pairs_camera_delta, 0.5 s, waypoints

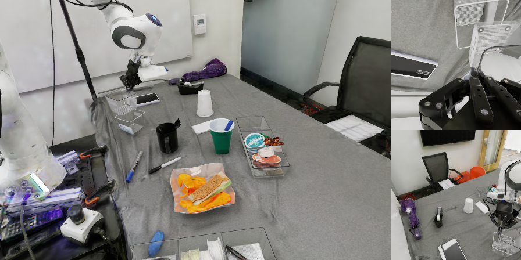R -299 -180 1052, -44 63 64, -61 32 -73, 2. Camera 606, -6 -83 -56

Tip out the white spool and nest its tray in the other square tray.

position x=+9 y=-2 z=+7 rotation rx=+1.3 ry=-4.0 rz=-4.0 grip=-2
